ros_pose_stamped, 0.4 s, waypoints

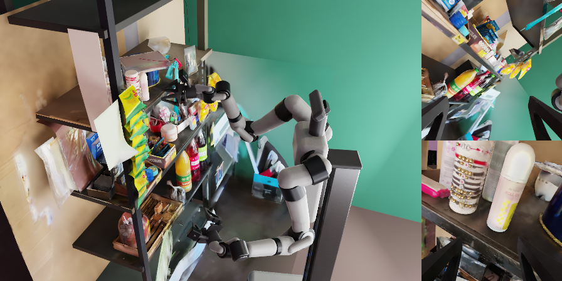R 648 -117 417, 98 16 -7, 18 -95 27, 56. L 459 194 37, 53 -83 16, -55 -20 81, 81. Base. Camera 287 1334 1197, 9 -82 -56, -99 -11 0
right_pose: {position: {x: 0.6484, y: -0.1166, z: 0.4165}, orientation: {x: 0.714, y: 0.159, z: 0.680, w: 0.037}}
right_gripper: {position: 0.0561}
left_pose: {position: {x: 0.4588, y: 0.1944, z: 0.0365}, orientation: {x: 0.647, y: -0.013, z: 0.425, w: 0.633}}
left_gripper: {position: 0.0805}
base: {forward: 0.0000, left: 0.0000, turn_left: 0.000}

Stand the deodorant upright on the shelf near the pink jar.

right_pose: {position: {x: 0.6770, y: -0.1222, z: 0.4335}, orientation: {x: 0.703, y: 0.015, z: 0.711, w: -0.020}}
right_gripper: {position: 0.0558}
left_pose: {position: {x: 0.4588, y: 0.1945, z: 0.0363}, orientation: {x: 0.647, y: -0.013, z: 0.425, w: 0.633}}
left_gripper: {position: 0.0799}
